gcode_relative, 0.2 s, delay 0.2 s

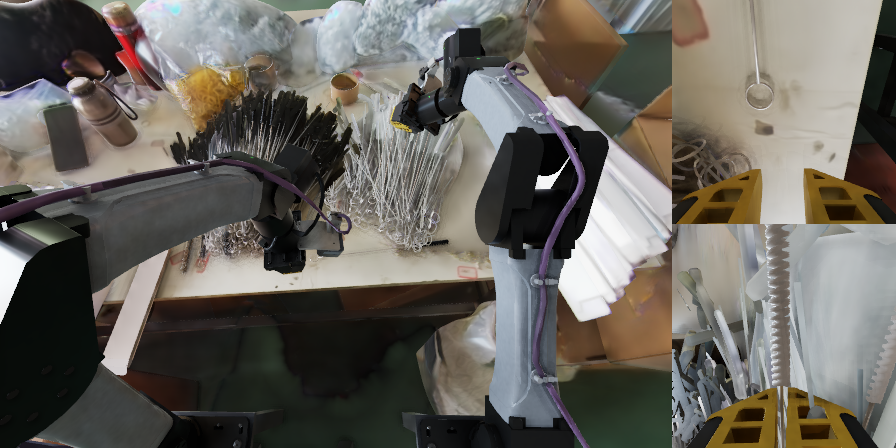R 610 -139 90, 44 55 -71, -5 -78 -63, 1. L 292 79 43, 1 -5 -100, -99 -11 0, 18. Camera 62 -23 570, 50 4 -87, 1 -100 -4

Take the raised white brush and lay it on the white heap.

T1 G91 G1 X-1.0 Y0.2 Z0.9 A-0.4 B0.6 C-0.1 S14.4
T2 G91 G1 X6.5 Y-22.5 Z0.3 A0.1 B0.1 C-0.1 S19.0
